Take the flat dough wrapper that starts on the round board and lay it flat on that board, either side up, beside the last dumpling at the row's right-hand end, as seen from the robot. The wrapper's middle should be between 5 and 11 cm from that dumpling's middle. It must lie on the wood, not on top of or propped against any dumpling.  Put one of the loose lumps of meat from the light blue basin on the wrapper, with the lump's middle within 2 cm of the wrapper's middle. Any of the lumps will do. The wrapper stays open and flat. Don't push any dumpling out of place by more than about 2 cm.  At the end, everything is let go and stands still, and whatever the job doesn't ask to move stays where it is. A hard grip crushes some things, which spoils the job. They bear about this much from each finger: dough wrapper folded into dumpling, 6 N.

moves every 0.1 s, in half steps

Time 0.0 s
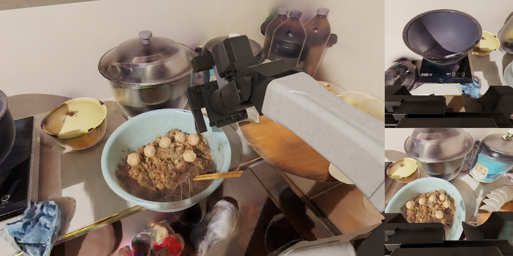C542 R506597359467573560589503546074 L373598296470568567590497543073

R515500502500506500500
R532500502498512501500
R553500504498522501500
R569502504496528501500
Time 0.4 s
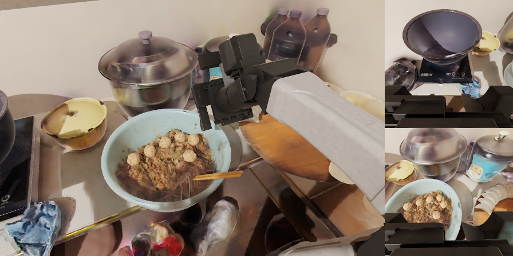C542 R509596360469572562591503542074 L373598296470568567590497543073

R583508500492534500500
R593514497489538499500
R572520491487530497500
R574524484485530498500
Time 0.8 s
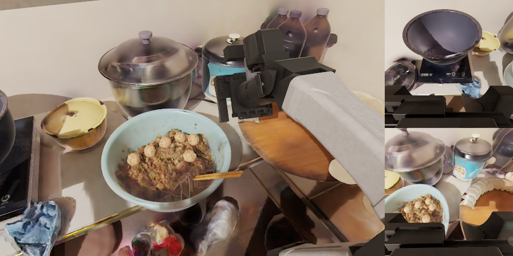C542 R522594364479570569597504525074 L373598296470568567590497543073

R580526480483532498500
R581526478483532498500
R583526471483536498500
R586528464481536499500
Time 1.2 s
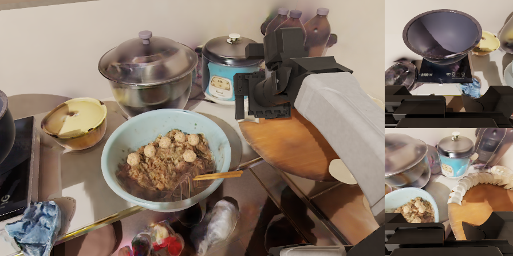C542 R534594364490571570599504510074 L373598296470568567590497543073

R577528462481534499500
R581532455481536499500
R579534449482536501500
R573534449482534501500
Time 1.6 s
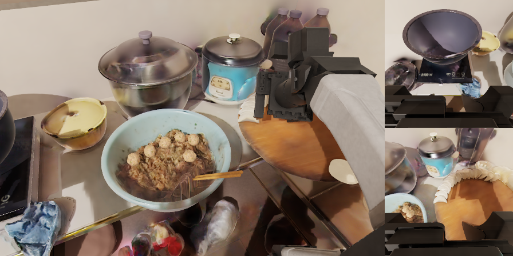C542 R547593362503571571600504492074 L373598296470568567590497543073

R576540444480536501500
R575546442476536502500
R570548444476534504500
R567550436476536504500
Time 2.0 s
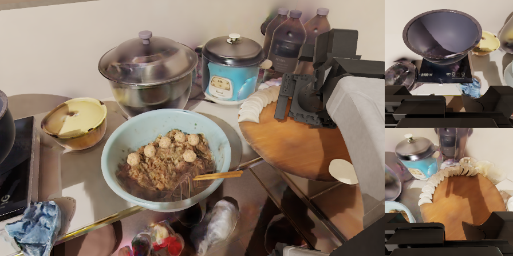C542 R560593359515572568597504474074 L373598296470568567590497543073

R566550430479536506500
R556548433479534506500
R557550426479534506500
R550552426479534506500
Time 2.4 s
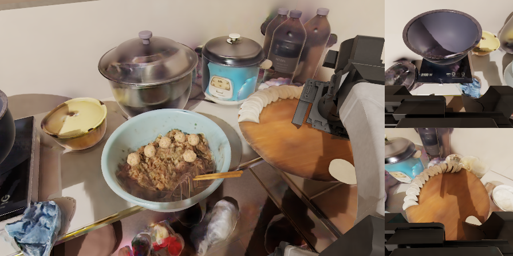C542 R570595353526573563591504458074 L373598296470568567590497543073

R541552431479530508500
R534548435481526507500
R527546441481524507500
R524548444481522507500
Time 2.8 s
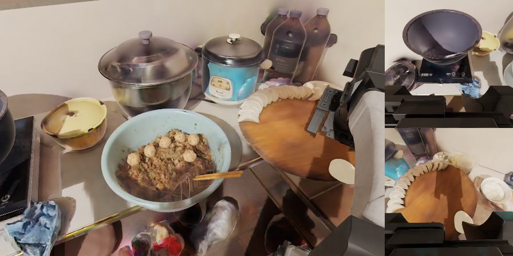C542 R578597347534574558585503447074 L373598296470568567590497543073

R512544453484516509500
R509544456484514509500
R507542459484514509500
R507540459484514509500
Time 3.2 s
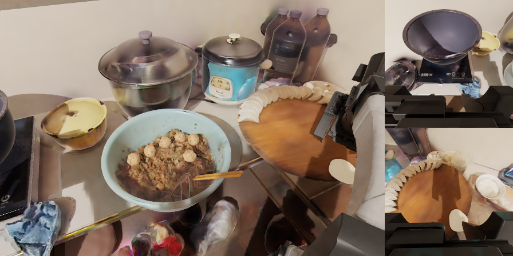C542 R581598344537575555581503442074 L373598296470568567590497543073

R506540461484512509500
R502540462484512509500
R502540462484510509500
R502540460484512509500
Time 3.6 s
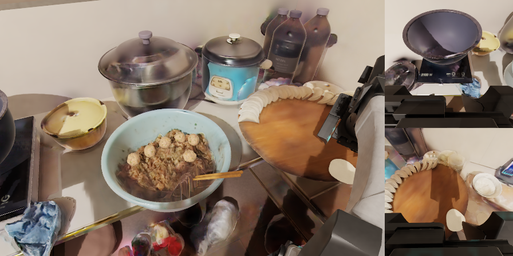C542 R583598342539575553579503439074 L373598296470568567590497543073

R500540463484510509500
R495540466486508510500
R492538469486506510500
R492538471486506510500
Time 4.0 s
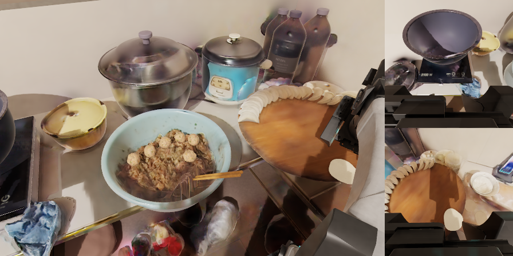C542 R584599341540575552577503437074 L373598296470568567590497543073

R489536474486504510500
R489536476486504510500
R490532478488504508500
R493520483491502506500
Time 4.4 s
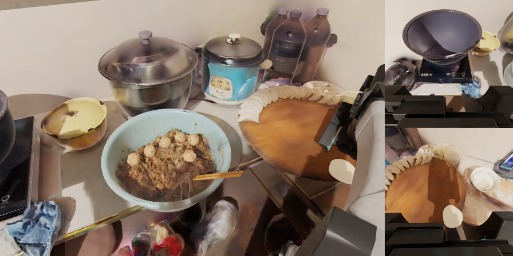C542 R583602339538578549577502436074 L373598296470568567590497543073

R497510490495502504500
R501502496
hold
hold
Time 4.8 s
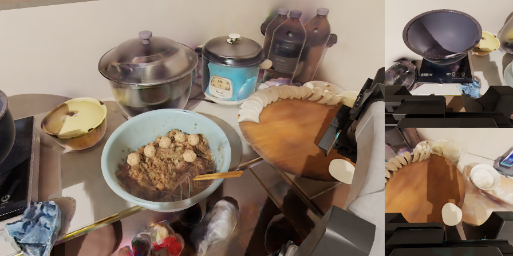C542 R583603338537580547576502435074 L373598296470568567590497543073

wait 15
R509506504
R516514506
R519522507
R516526512
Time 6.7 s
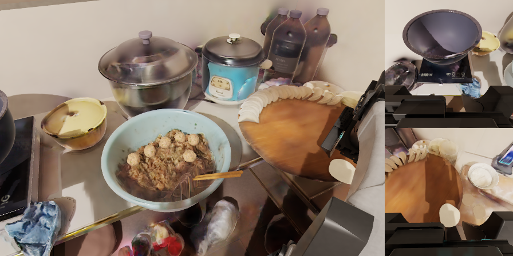C542 R585605337539581545574502433074 L373598296470568567590497543073

R511528511501494498500
R508524512501494498500
R505522511503494497500
R505522511503494497500
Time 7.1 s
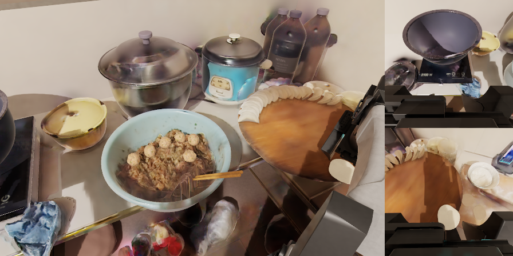C542 R586607338539581544574501433074 L373598296470568567590497543073

R503524510502494499500
R503520510504494499500
R501520510503494497500
R500518508504492499500
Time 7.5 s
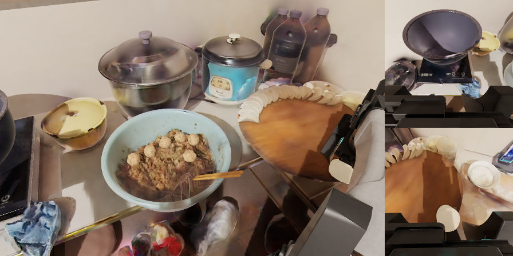C542 R587609338539581544574501432074 L373598296470568567590497543073

R498512509504492499500
R499506511503492497500
R499506511503492497500
R496506509503492497500
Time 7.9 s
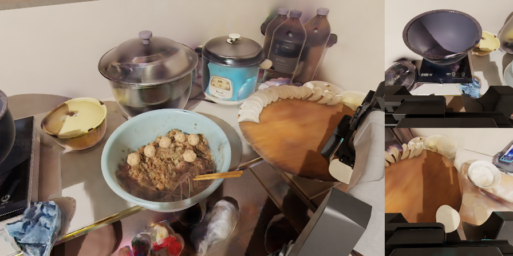C542 R587610338539581544574501432074 L373598296470568567590497543073

R496506509502492499500
R496504507502494499500
R496500507
R497502505
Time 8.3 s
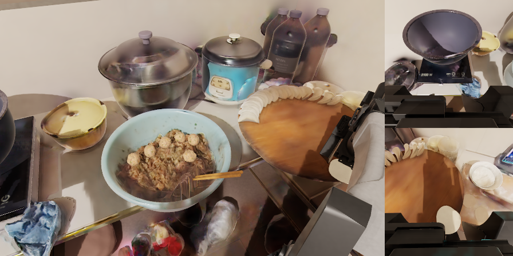C542 R587611338539580546575501434074 L373598296470568567590497543073

hold
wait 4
R498500501
R498502501
R498504499
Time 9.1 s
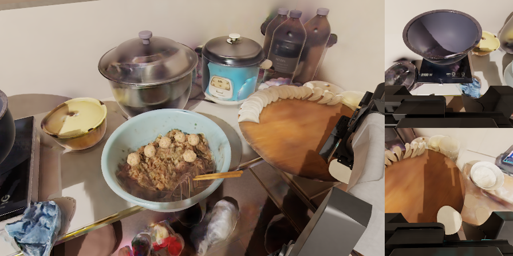C542 R587611339538580546576502435074 L373598296470568567590497543073

R498504499
R498504499
hold
R500502500
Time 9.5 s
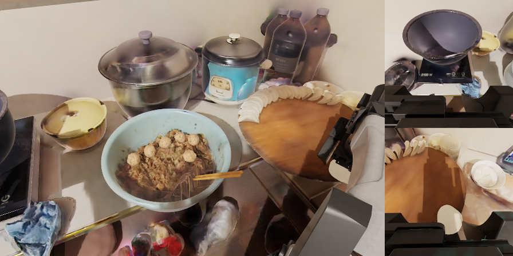C542 R586612338538581546576502435074 L373598296470568567590497543073

hold
R502502499
R502502499
R502502499
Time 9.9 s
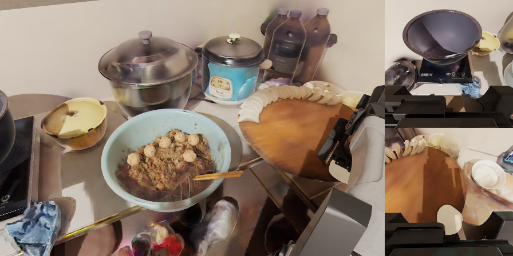C542 R586613339538581546576502435074 L373598296470568567590497543073

R502502499
R502502499
R502504499
R502506499
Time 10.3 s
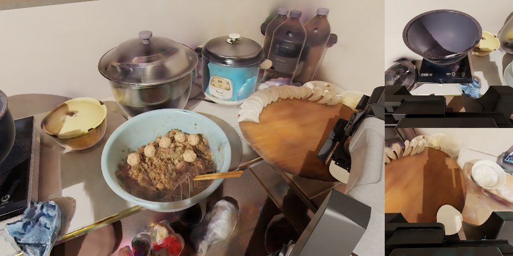C542 R586613338538580546576502435074 L373598296470568567590497543073

R500500500500500500500
hold
hold
hold
R500500500500500500494
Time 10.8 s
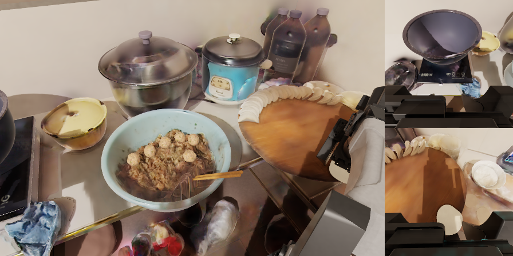C542 R586613338538580546576502435072 L373598296470568567590497543073

R500500500500500500494
hold
hold
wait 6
R500500500500500500495
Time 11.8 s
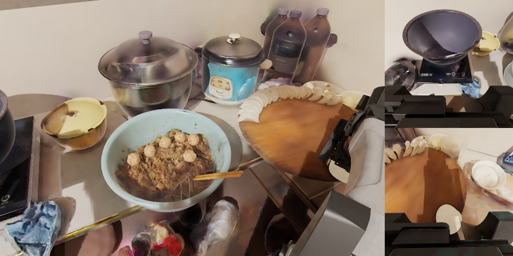C542 R586613339538580547576502435067 L373598296470568567590497543073

R500500500500500500495
R500500500500500500495
hold
hold
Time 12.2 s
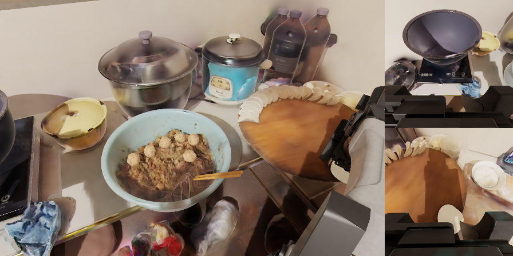C542 R586613339538580547576502435061 L373598296470568567590497543073

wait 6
R499502498498500501514
R499502498498500501514
R499502498498500501507
hold
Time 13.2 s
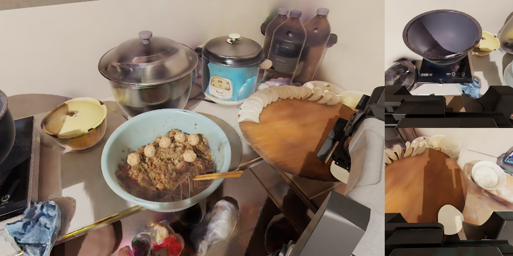C542 R586613339538580547576502435075 L373598296470568567590497543073

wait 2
R501500498501500502500
R501498498504500505500
R503496497504500507500
R504494499506500509500
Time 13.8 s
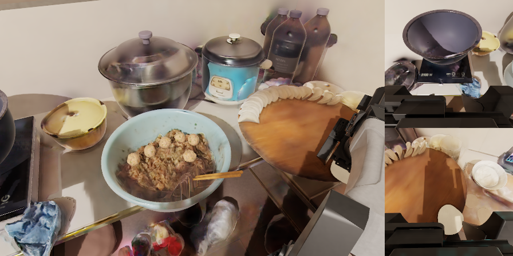C542 R586613339537580548576503435075 L373598296470568567590497543073

R504492499506500509500
R504490501506500509500
R502490501506500507500
R502490501
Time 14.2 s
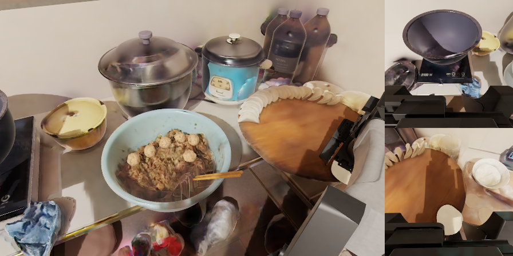C542 R587613338535580549576507435075 L373598296470568567590497543073

R501488502
R501488502
R502488501
R502490501
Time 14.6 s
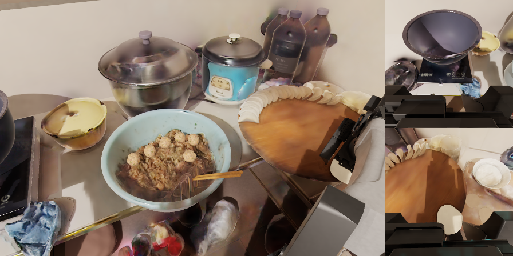C542 R587612338534579550576509435075 L373598296470568567590497543073

R502494501
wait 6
R502502499
R502504499
R502506499
R502506499
R502508499
R502510499
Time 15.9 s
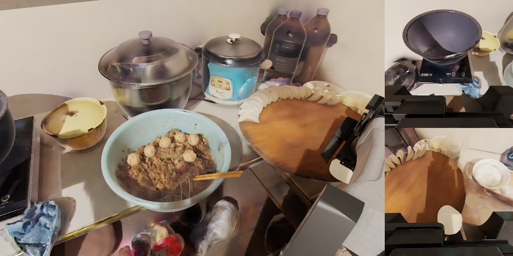C542 R587612338534579551576509435075 L373598296470568567590497543073

R500512500
R500514500
R500514500
R501516502
R501518502
R500520500
R501520502
R501522502
R501520502
R501520504
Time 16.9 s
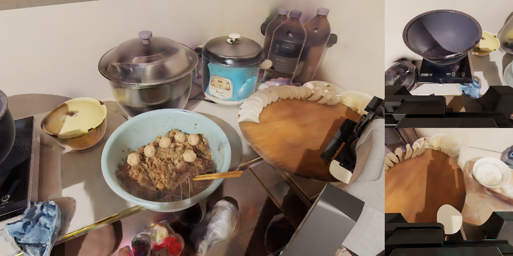C542 R587613338533580550576509435075 L373598296470568567590497543073

R503518503
R504518505
R504518505
R504516507
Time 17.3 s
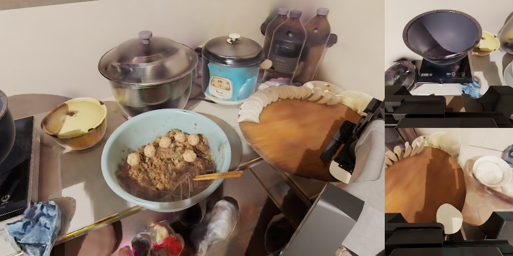C542 R587614338533581549575509435075 L373598296470568567590497543073

R500500500500500500500
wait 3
R500500500500500500492
R500500500500500500492
hold
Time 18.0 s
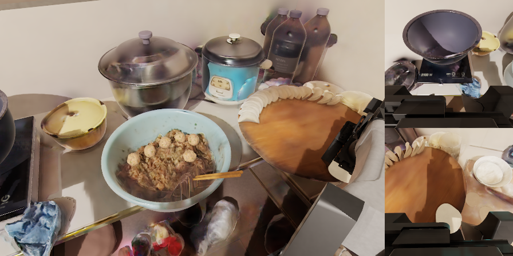C542 R587614338533581550576509435067 L373598296470568567590497543073

hold
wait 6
R500502500500500500495
R500500500500500500495
R500502500500500500495
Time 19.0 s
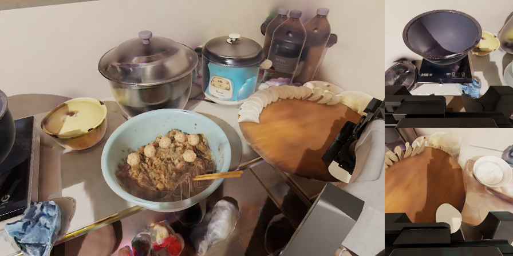C542 R587614338533581550576509435066 L373598296470568567590497543073

R500500500500500500509
hold
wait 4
R500490500
R500482500
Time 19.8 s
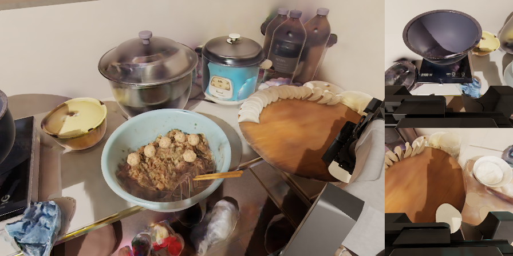C542 R586613338532581549576509435066 L373598296470568567590497543073

R500466500
R500454500
R500444500500500500496
R497444497
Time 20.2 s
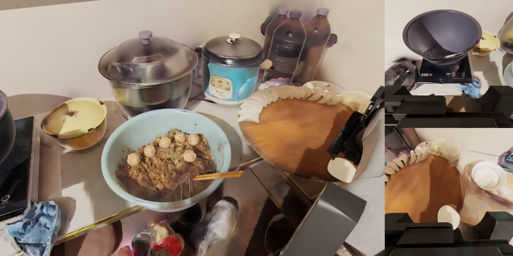C542 R587606339533579551576509435058 L373598296470568567590497543073

R500500500500500500500
R500500500500500500505
R499510498
R502496501
